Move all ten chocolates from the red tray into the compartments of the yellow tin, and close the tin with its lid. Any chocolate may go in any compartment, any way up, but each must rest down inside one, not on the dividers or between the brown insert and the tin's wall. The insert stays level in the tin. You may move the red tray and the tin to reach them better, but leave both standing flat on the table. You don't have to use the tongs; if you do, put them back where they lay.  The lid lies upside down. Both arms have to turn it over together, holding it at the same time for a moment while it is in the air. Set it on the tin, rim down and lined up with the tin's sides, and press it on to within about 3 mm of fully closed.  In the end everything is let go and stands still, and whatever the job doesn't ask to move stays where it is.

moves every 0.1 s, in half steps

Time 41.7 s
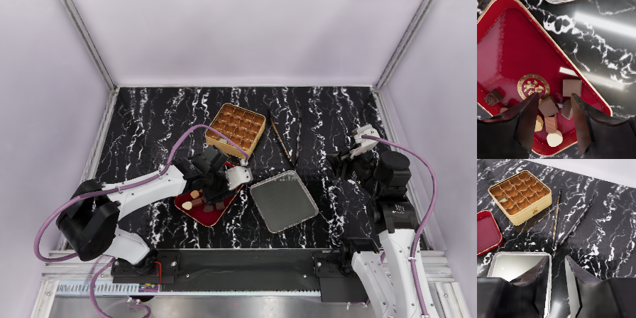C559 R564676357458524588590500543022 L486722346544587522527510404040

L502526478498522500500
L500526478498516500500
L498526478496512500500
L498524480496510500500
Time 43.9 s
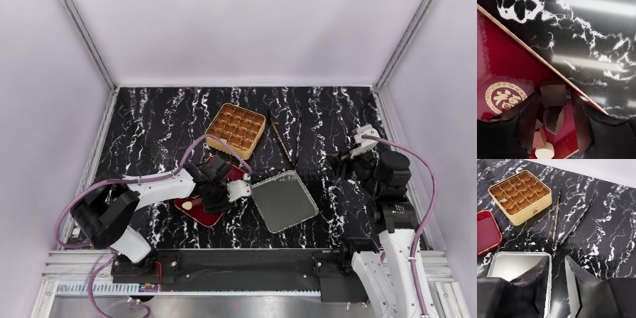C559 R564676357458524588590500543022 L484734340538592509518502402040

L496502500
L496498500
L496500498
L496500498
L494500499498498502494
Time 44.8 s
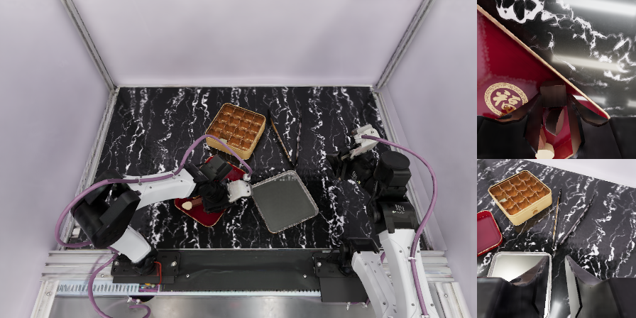C559 R564676357458524588590500543022 L484734340538592509518502402028

L496498500500500500488
L496498500500500500494
L496498498498500500494
L498476500500500500494
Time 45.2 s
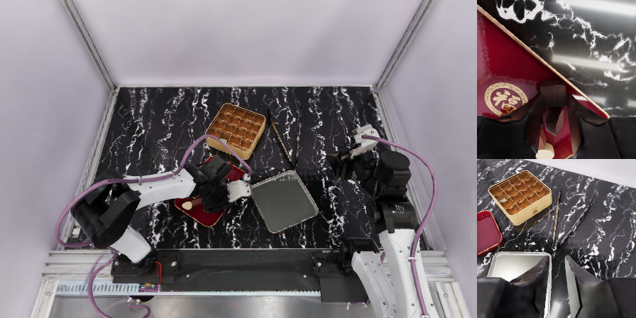C559 R564676357458524588590500543022 L484734340538592509518502402027

L500452500502500498504
L505414514504490496500
L518380536505480493500
L530376561505464491500
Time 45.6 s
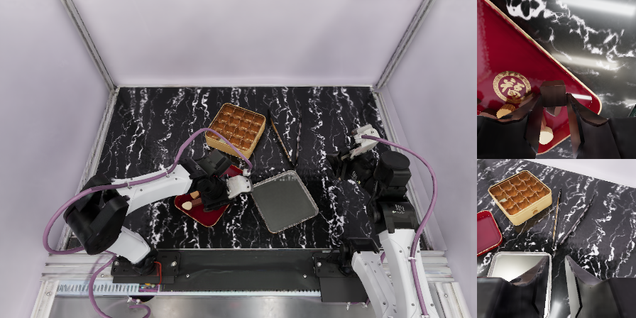C559 R564676357458524588590500543022 L485724341538592510520502402027

L527392572502452496500
L518428579498444500500
L517456583494442503500
L511476571496452502500
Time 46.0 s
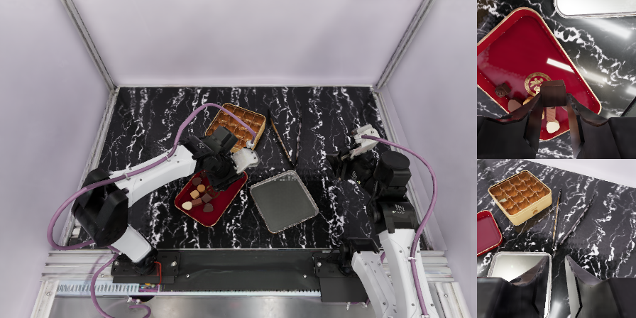C559 R564676357458524588590500543022 L490712351537591517541501409027

L516484577498454500500
L523486586502454498500
L529486591504458496500
L532488599506456495500
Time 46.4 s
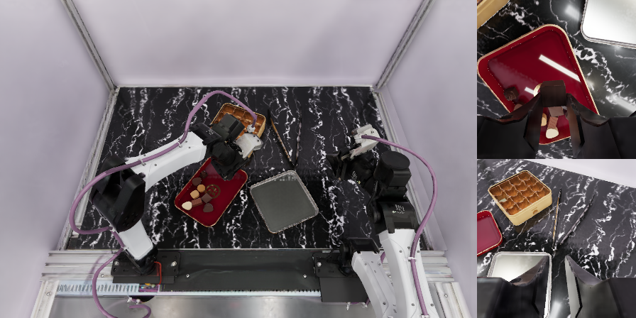C559 R564676357458524588590500543022 L493712361533592521557498418027

L531488603508454495500
L530486599508456495500
L531488603508454495500
L529490604508452495500
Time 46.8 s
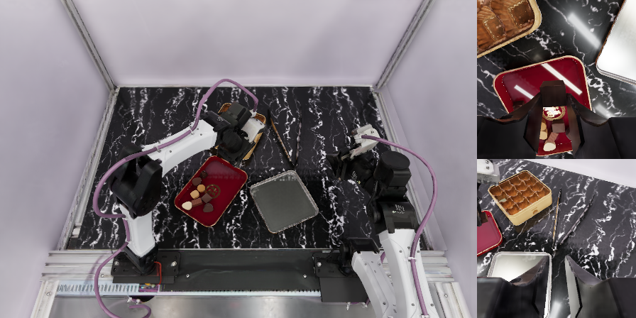C559 R564676357458524588590500543022 L498712373530592527571498429027

L526490598508454495500
L521494590506458495500
L516498579506462497500
L513498571506466497500
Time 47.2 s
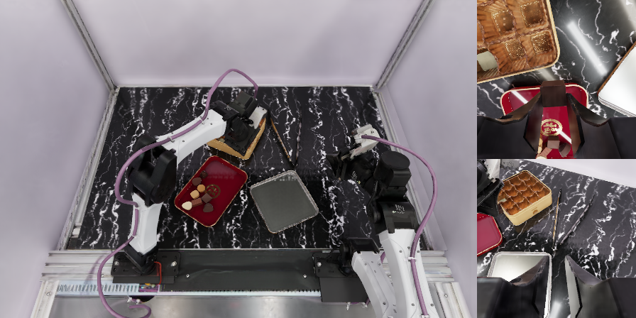C559 R564676357458524588590500543022 L503713384526591532581497442027

L510498561506470497500
L506496554506474497500
L503492544508478499500
L502492542508480499500
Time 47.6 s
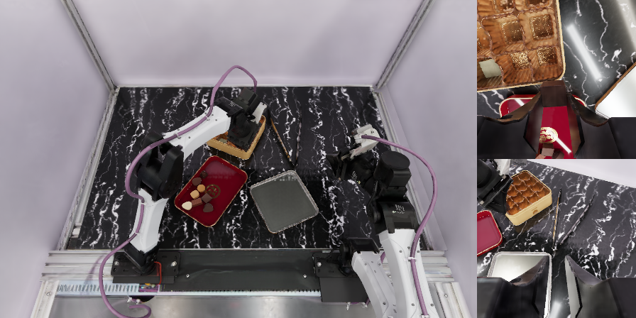C559 R564676357458524588590500543022 L504715388523591533586496449027

L502494542508482499500
L504496544508482499500
L504498544508484499500
L503500544508482499500
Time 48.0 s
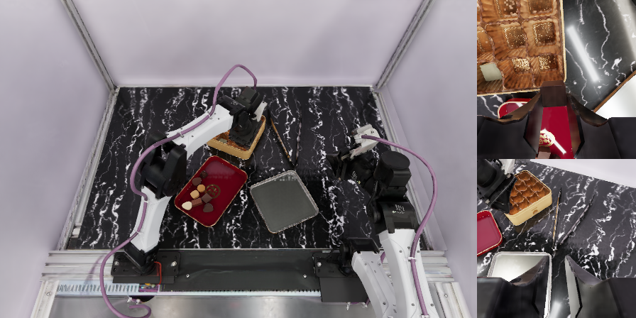C559 R564676357458524588590500543022 L505716390522591534588496453027

L500496540508484499500
L498492536508486499500
L497490532508490499500
L497488530510490499500
